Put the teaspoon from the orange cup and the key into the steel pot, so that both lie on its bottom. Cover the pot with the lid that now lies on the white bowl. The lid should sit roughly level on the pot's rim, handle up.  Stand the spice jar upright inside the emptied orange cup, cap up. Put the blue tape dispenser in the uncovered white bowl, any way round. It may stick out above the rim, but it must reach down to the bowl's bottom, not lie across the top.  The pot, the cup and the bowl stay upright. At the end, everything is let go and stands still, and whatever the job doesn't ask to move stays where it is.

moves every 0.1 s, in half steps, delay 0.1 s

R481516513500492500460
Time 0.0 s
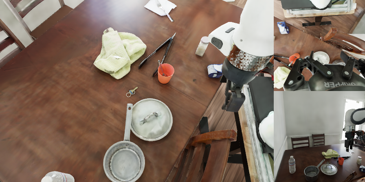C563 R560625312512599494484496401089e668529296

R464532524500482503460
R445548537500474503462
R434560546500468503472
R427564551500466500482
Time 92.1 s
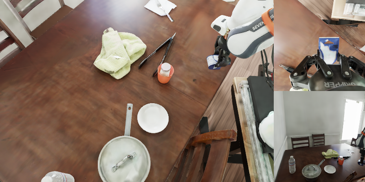C563 R585678380500600502503502400053e622525317

R432490410496488499490
R431492414496488499490
R431492417497486497490
R432492420497488497490
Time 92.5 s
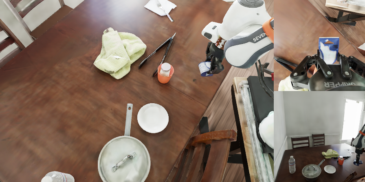C563 R575678372500600502509502400053e622524314

R432490423497488497490
R432490426497488497490
R429490429497488497490
R428490430497488497490
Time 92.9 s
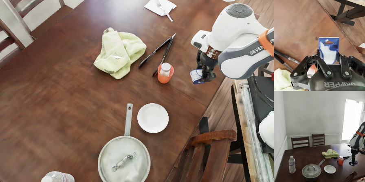C563 R565678362499600502518502402053e620524312

R428492430495488496490
R428494430495490496490
R428498430497490495490
R430500432497490495490
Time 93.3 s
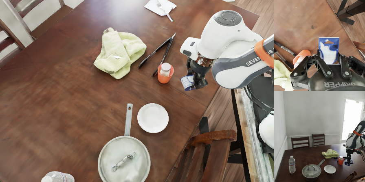C563 R553677353498600502526502403053e618525310

R430502432497490495490
R430502432497490495490
R428500433497490495490
R428500433497490495490
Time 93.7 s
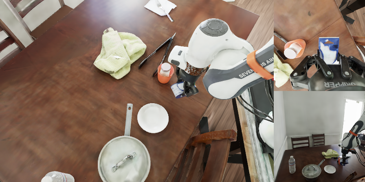C563 R542677344498600502533502406053e613526308

R428500433498490493490
R430500434497490492490
R430502434498490493490
R431502436498490493490
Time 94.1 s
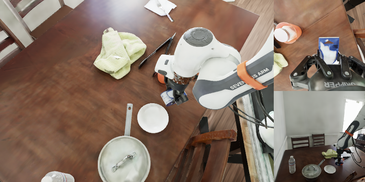C563 R529676334498600501541502409053e607528306

R436502440498490493490
R443502446498492493490
R453502454498494493490
R472502468499498492490
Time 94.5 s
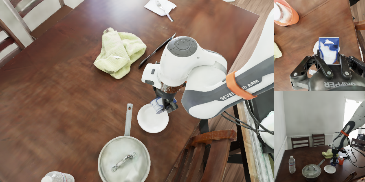C563 R520676327497600501547502412053e602529305

R479502472499498492490
R484500476501500493490
R487500475501500493490
R488500477501500493490
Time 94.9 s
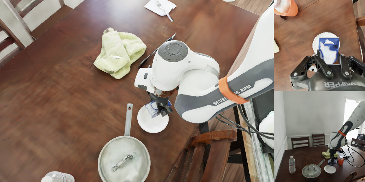C563 R515677324498600500549501413053e599531305

R490500478501500493490
R491498479501500493490
R493498481501500493490
R494498482501500493490
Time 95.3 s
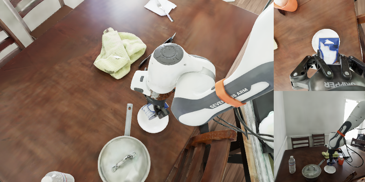C563 R512677322498600500551501414053e598532305

R499498486501500493490
R503500487501502493490
R508500491501502493490
R509500492501502493490
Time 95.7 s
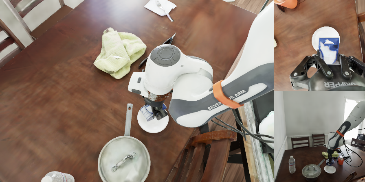C563 R511677321498600500552501414053e597532304

R509498492501502493490
R509498492501502493490
R508498494502502494490
R505498497
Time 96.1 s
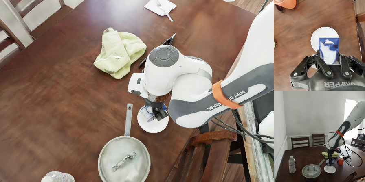C563 R511677320500600499551500414053e597532304

R505498504
R503498505
R502498507
R502498504
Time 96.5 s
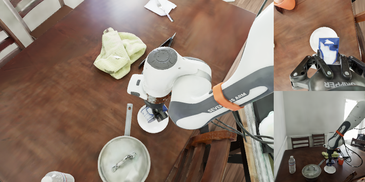C563 R512677319501600500551500414053e597532304

hold
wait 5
R500518500
R498538499
R497562500
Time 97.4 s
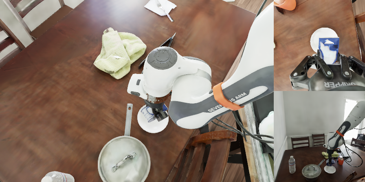C563 R512677320501600501551500414053e596532304

R493580499
R490570499
R486570498
R484562497
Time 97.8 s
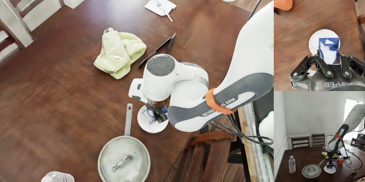C563 R514685320503600501551499414053e591535304

R481556497498502506490
R483546496498502506490
R484542497498502506490
R485538495498502506490
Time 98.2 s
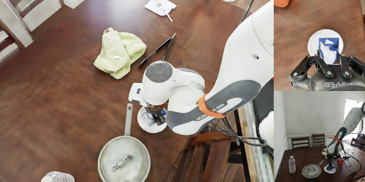C563 R513691320503600502551500414053e587539305

R487534497498502506490
R487534497498502506490
R487528497496502505490
R490528497496502505490
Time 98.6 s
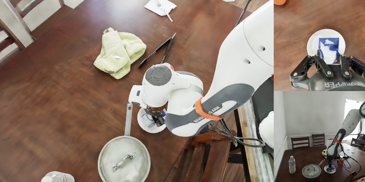C563 R513695320503600502552500414053e584541305

R493528496496502505490
R493526496498502506490
R493522496496502507490
R493518496496502507490
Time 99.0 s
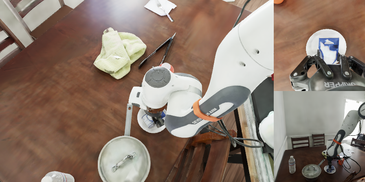C563 R513697320503600502552500414053e583542305

R493514496496502505523
R494512498496504505523
R494512498496504505523
R496510499496502505515
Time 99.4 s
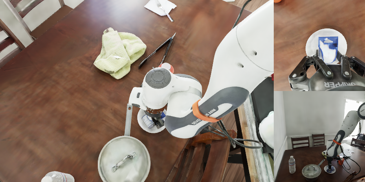C563 R513698319502600502551500414065e582542305

R497510500497500503507
R500506503
hold
hold
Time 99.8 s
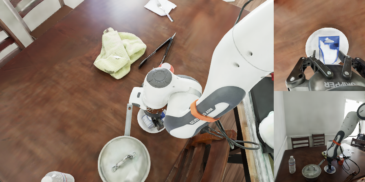C563 R512699319501600500550500413076e581543306

hold
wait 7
R500478500
R500458500
R501424498
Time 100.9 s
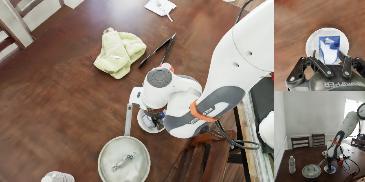C563 R512699319500600500551500414076e582543306

R507396498
R514374499
R521362500
R526358501
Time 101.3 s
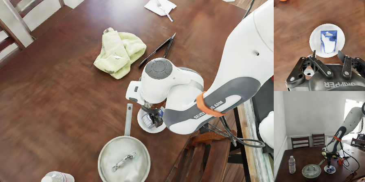C563 R508684319498600499551500414076e591536305

R530362502
R531402503504500495500
R531444503505500494500
R530480505505502494500
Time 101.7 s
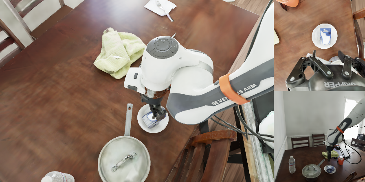C563 R508667319498600498551500414076e601530304

R527502505504502493500
R523506507504502493500
R519504506505502494500
R513502506504502495500
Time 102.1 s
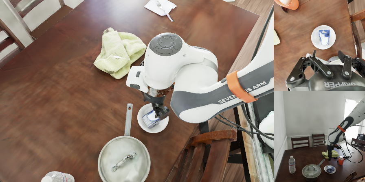C563 R511666319499600499551499414076e604529303

R507498501
R504496498
R501496498
R500496500
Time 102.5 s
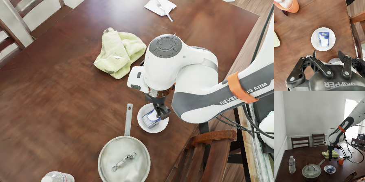C563 R512667319501600500551500414076e604529303

hold
hold
hold
hold
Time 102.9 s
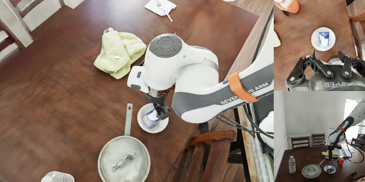C563 R512666319501600500550500414076e604528303

hold
hold
hold
hold
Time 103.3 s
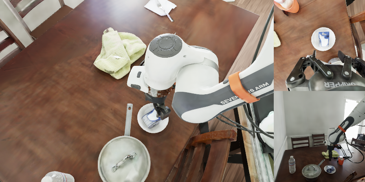C563 R512666319501600500550500414076e604528303

hold
hold
hold
hold
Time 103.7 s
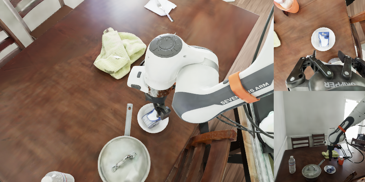C563 R512666319501600500550500414076e604528303

hold
hold
hold
hold
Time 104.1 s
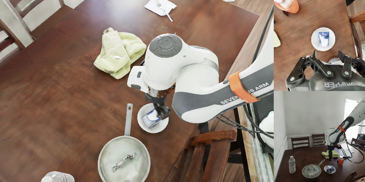C563 R512666319501600500550500414076e604528303

done
